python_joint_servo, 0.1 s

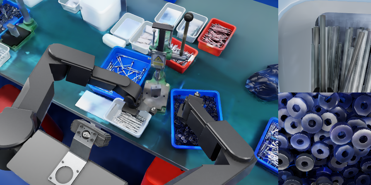R joints -66 23 93 -72 -90 -41 64, 506 -143 41, 1 0 -100, 14 -99 0, 13. L joints 72 -24 -107 82 65 -19 -62, 426 85 48, 1 -1 -100, -100 -7 -1, 6. Camera -81 -236 1137, 47 27 -84, 50 -86 0
right.servo_j([-1.147, 0.408, 1.631, -1.258, -1.567, -0.722, 1.116])
right.gripper.move(0.013)
left.servo_j([1.265, -0.424, -1.871, 1.436, 1.141, -0.337, -1.083])
left.gripper.move(0.006)

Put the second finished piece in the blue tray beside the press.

right.servo_j([-1.151, 0.410, 1.633, -1.268, -1.567, -0.728, 1.123])
right.gripper.move(0.000)
left.servo_j([1.268, -0.433, -1.869, 1.454, 1.146, -0.327, -1.091])
left.gripper.move(0.000)
